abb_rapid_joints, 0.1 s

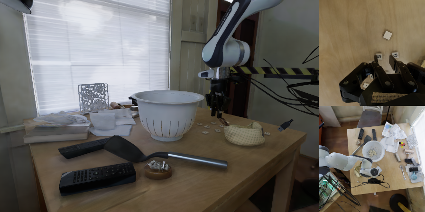R joints -18 38 -24 -111 24 144 -98, 457 -416 44, -1 -2 -100, -68 73 -1, 35. Camera 503 455 275, 24 -94 -23, -97 -25 1
MoveAbsJ [-17.9,38.1,-24.2,-110.5,23.5,144.3,-98.3], vmax, fine, tool0;
g_MoveTo 34.9;

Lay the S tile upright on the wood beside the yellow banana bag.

MoveAbsJ [-20.1,40.1,-22.8,-107.1,24.5,142.8,-99.9], vmax, fine, tool0;
